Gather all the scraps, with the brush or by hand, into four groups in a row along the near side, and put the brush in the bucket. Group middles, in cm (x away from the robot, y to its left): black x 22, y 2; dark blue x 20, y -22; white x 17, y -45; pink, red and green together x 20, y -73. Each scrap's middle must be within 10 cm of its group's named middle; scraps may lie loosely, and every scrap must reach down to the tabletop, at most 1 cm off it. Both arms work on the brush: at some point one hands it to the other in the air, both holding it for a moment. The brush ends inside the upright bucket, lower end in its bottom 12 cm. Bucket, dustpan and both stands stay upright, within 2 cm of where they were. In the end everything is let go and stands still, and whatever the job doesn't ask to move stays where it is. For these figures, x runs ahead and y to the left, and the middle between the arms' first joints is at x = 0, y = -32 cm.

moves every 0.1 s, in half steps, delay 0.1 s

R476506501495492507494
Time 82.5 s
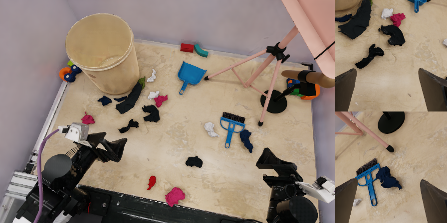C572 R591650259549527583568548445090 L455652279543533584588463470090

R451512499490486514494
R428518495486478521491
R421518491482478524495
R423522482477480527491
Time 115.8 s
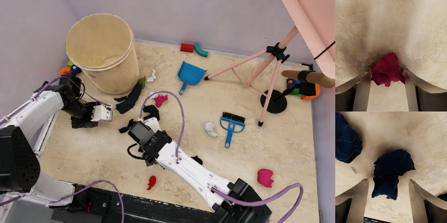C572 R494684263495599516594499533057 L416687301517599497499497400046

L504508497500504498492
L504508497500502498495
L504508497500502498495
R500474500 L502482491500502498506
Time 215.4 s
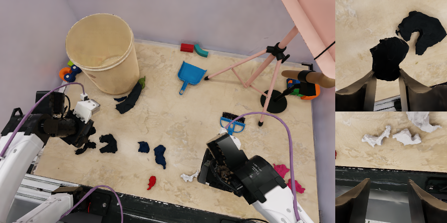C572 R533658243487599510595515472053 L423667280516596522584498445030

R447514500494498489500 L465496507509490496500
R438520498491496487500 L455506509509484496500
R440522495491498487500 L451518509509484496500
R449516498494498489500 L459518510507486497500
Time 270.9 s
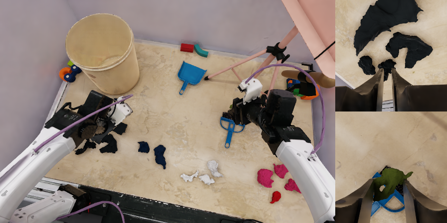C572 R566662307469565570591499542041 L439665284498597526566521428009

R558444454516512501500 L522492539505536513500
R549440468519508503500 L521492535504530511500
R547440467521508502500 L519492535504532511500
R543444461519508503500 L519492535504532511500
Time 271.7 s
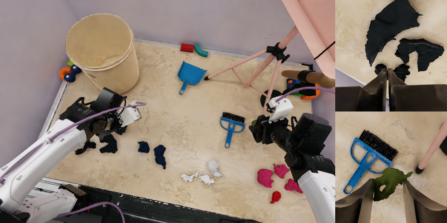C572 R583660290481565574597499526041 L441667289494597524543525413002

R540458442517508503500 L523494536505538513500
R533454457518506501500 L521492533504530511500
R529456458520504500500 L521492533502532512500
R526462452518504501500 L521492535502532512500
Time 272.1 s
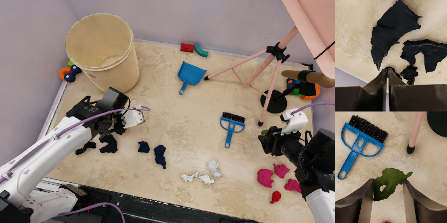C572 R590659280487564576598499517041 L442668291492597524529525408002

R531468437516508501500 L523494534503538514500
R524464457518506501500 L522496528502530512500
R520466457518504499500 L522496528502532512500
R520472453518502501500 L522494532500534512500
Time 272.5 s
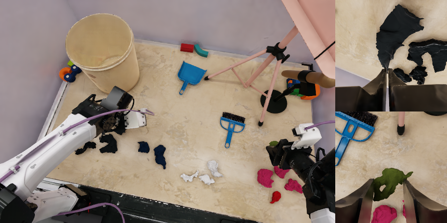C572 R596659270493563577600500509041 L444669294490597524515525404002

R525478438516506501500 L523496536501538514500
R530480431518508499500 L526496538499542515500
R526480432520506496500 L525498536499544516500
R519484439520502496500 L525498534499542516500
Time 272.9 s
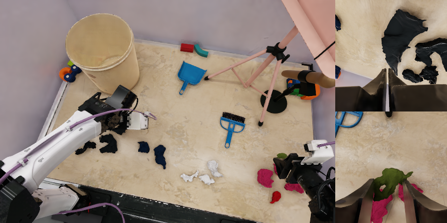C572 R601660258500562579600501499041 L445670297488597523500523403002

R521486439518502497500 L525498534499544516500
R521486439518500497500 L525498536499544516500
R518484446518498497500 L525498536499542515500
R516484444519498494500 L526498538499542516500
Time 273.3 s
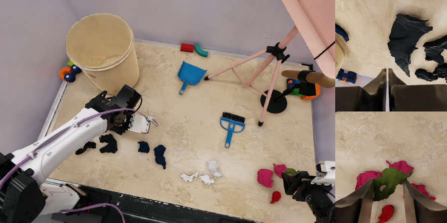C572 R607662246507560579599502489040 L447671300486596523481520404002

R515484442519498494500 L526498538497544517500
R513484451519496492500 L525498536497542517500
R515492450519496492500 L523498536497544517500
R517496452519496490500 L521498537495544517500
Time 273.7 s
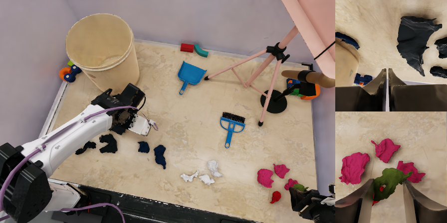C572 R612664234514559580598503481040 L449672304483596523463515408002

R520494457519496490500 L521498535497542515500
R522508465520500486500 L520498539495544517500
R522520477519498482500 L518500539495546517500
R522520488519498480500 L516498540495540517500
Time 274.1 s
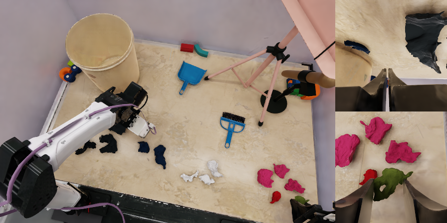C572 R614670224515558580597507476040 L450673307482596523447510416002

R520530498517498481500 L510498543493542518500
R524524508514496477500 L506498544493542518500
R527512511514496477500 L503496538495538517500
R531504510512498477500 L495498538495530515500
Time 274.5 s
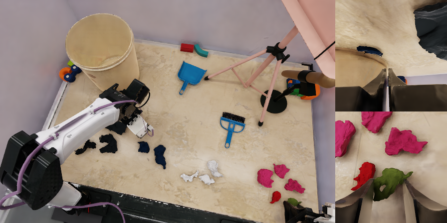C572 R613679222515556581597508477040 L452673312480595523432504427002

R532496510512498479500 L493496538496522511500
R529494511513500481500 L493494540498518509500
R527492511513500483500 L495494536500514508500
R525486512513500483530 L495496529499512506500
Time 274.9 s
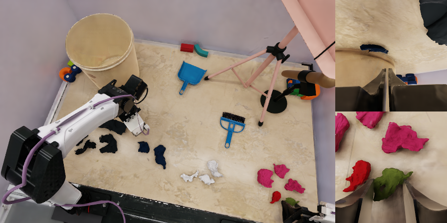C572 R613683222516556581597506477040 L450674316479595523425500433002

R523480512513500485530 L497498527499508506500
R521478512514500487523 L495496529501506504500
R519476513514500489500 L495496529
R519476513514500489500 L497496525
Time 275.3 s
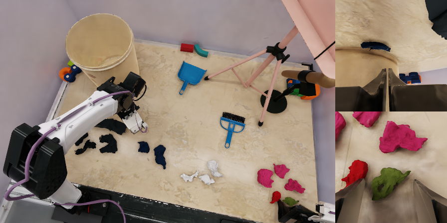C572 R614683222517556581597504477070 L449674319478595524424498435002

R517476513514500489500 L499496518
R516478511512500490500 L503496516
R514480508511500492500 L505496513
R509486504507500495500 L505496513
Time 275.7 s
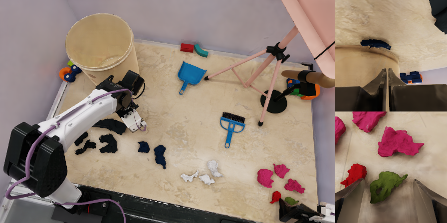C572 R615682223518552583597502478070 L449674320478595524423498436002

R508490500 L502496512
R506494501 L502498510
R506496499 L499498504
R506498497
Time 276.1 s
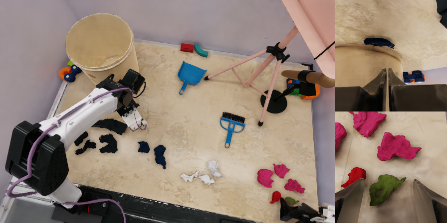C572 R616681224519549585597502477070 L449673322478594525423499437002

R504498497
hold
L497502496
L497502496
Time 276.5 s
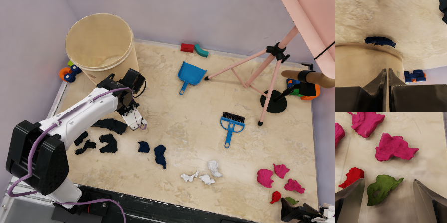C572 R617680224519549585598500478070 L449673322478594525422498437002

L499502496
L499502496
hold
hold
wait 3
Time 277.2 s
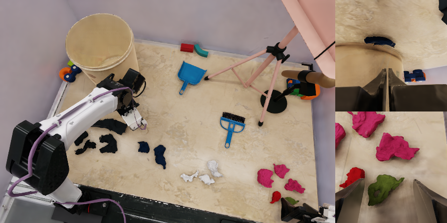C572 R616680224519549585597501478070 L449673322478594525422498437002

hold
L501514504498498500500
L502526510498496500500
L503540516500494500500
L504542522502494500500
L503536528507494497500
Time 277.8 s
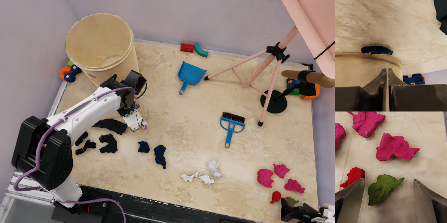C572 R616680224519549585597501478070 L449678321475595521423494437002

L502534530509494494500
L501530528509494494500
L501532524507496495500
L501530518506496497500
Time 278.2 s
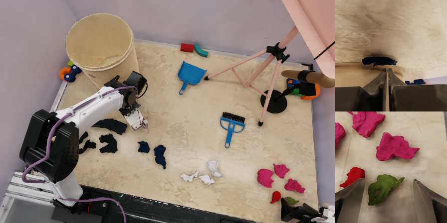C572 R616680224519549585597501478070 L449683324475595521424495436002

L503526516506498497500
L502522512506498497500
L503520507503498495500
L505520495503498495500
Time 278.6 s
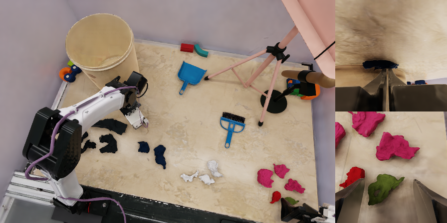C572 R616681223519550585597501478070 L449685326475594523424495435002

L509520482
L512520467
L513518453499498494500
L515516440497498494500
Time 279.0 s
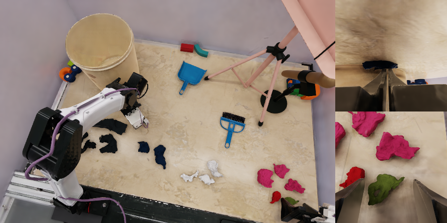C572 R616681223519550585597501478070 L448685326473593526424497435002

L520516433495498493500
L521506441497498493500
L521496449500498490500
L517478462500498490500
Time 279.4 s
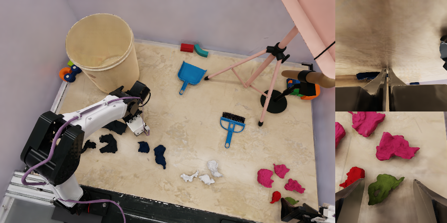C572 R616681223519550585597501478070 L449688319472593525424495435002

L513460473500498490500
L511440494500498492540
L506424509502498491540
L506424523504498491540
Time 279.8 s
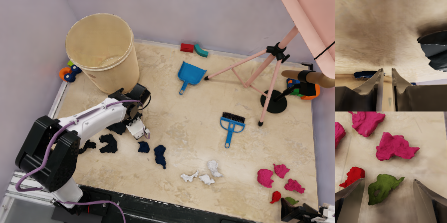C572 R616681223519550585597501478070 L450685316473594522424494435025

L504430530504498491540
L499450516503500493536
L499466506501500494522
L504478497
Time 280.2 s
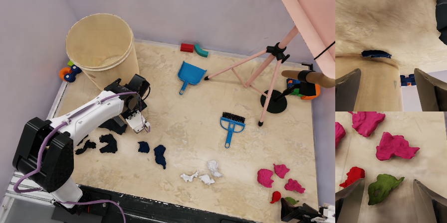C572 R616681223519550585597501478070 L450678320474594524425497433078

L506480499501504494500
L508480500501504494500
L509480502503502493500
L507478503503502495500
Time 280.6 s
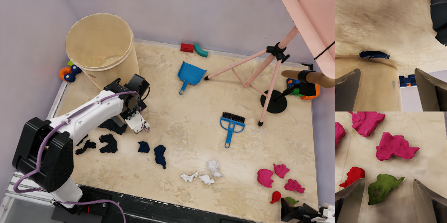C572 R616681223519550585597501478070 L450678319474594522425495434079

L507480505505502495500
L505486505
L503496504
hold
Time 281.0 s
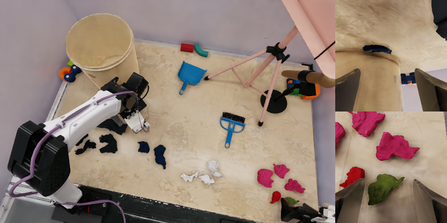C572 R616681223519550585597501478070 L451675319477594524424498435079

L500506500
L498506500
L498506498
L498506498
L498506498
L498506498
L498506498
L498504498
L498506498
L498504498
L500504498
L500504498
L500504498
L500504498
L503500483493486495500
L506494466486472489500
L509488453480460481500
L514484446479452477500
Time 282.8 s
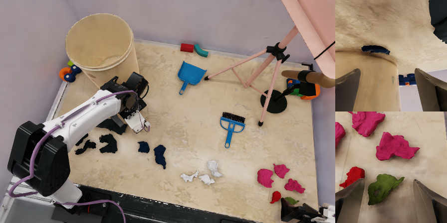C572 R616681223519550585597501478070 L451674318478595521428499431079

L513486442479448474500
L513488439477446474500
L513488440478444472500
L514484446480444469500
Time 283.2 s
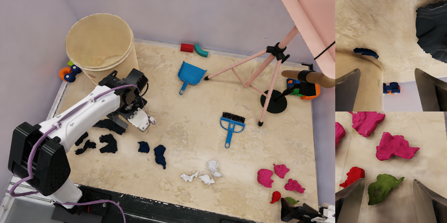C572 R616681223519550585597501478070 L452672312485598509443499418079

L515484450484442468500
L516478454485444466500
L519472460491444463500
L519466462493444463500
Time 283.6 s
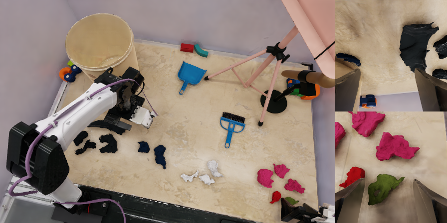C572 R616681223519550585597501478070 L453673305495600498465496406079

L520466464497444462500
L519474462495444462500
L520482464494446460500
L521484474498446460500
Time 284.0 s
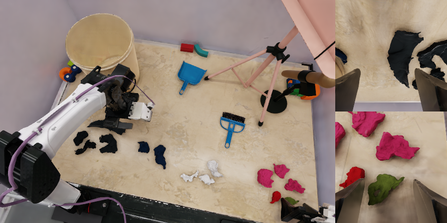C572 R616681223519550585597501478070 L453670301509600496489497401079

L525482483504446458500
L526480489508446458500
L528480497510446457500
L529480503512446457500
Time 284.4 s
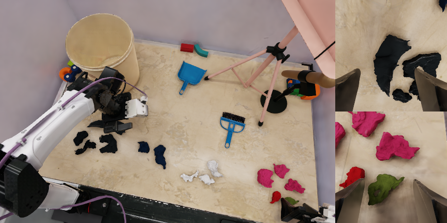C572 R616681223519550585597501478070 L453669296523597500513497401079

L528482509514446459500
L529482513516448458500
L528480517518448458500
L527480523522448457500
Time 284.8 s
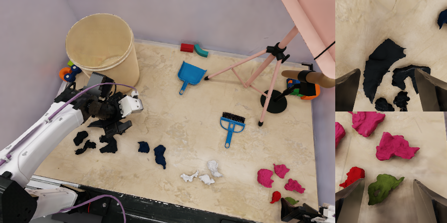C572 R616681223519550585597501478070 L453669295534593511536498407079

L526478530525448459500
L525478534527448460500
L524476542529448462500
L521476545531448461500
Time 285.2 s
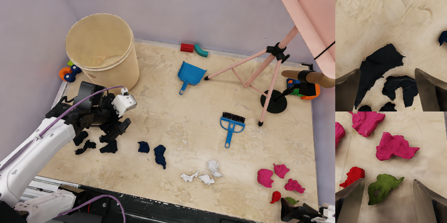C572 R616681223519550585597501478070 L453670295541587527557499418079

L518476552534448465500
L513474557536446467500
L510472561539446470500
L506470564541446472500
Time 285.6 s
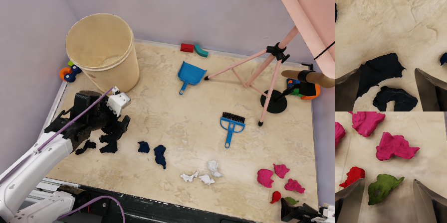C572 R616681223519550585597501478070 L454672297541580544575499433079

L505468568544444473500
L507464570546446475500
L508464572548446476500
L506460574550446476500
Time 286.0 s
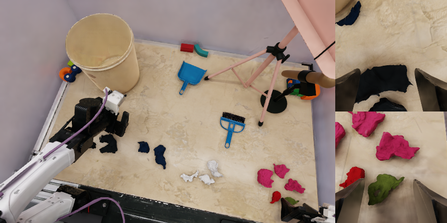C572 R616681223519550585597501478070 L452674302532571563588501453079

L503460579553446478500
L501464579553446480500
L497470580552446482500
L493468579552444484500
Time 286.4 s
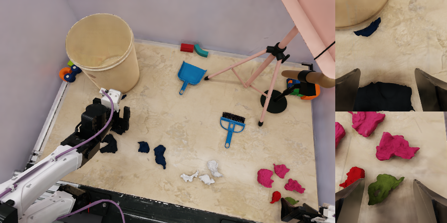C572 R616681223519550585597501478070 L451675309519559579596505474079

L491462581554444484500
L489458581556444485500
L487458580559444487500
L487456582559444489500
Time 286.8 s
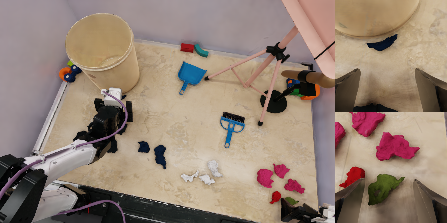C572 R616681223519550585597501478070 L449679317499547588600509497079

L493462573552458486500
L500460565546472483500
L505454550539482480500
L510460541531490482500
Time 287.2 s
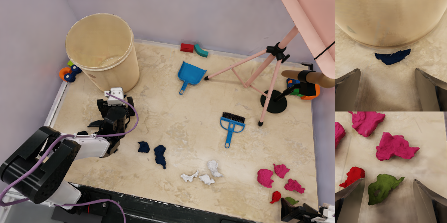C572 R616681223519550585597501478070 L446683323482536592598512514079

L509468539527492483500
L511476535524494485500
L510480533522496486500
L509480527518496488500
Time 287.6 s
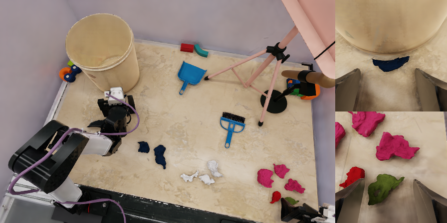C572 R616681223519550585597501478070 L447683326481531593598508517079

L506484523516496489500
L506490523512498490500
L504496522513498491500
L504496520511498492500
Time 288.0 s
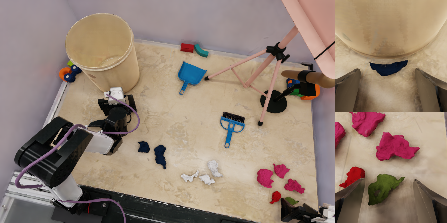C572 R616681223519550585597501478070 L447683327481528594598506518079

L505496515509498492500
L506494511505500495500
L506494511505500495500
L506494511505500495500
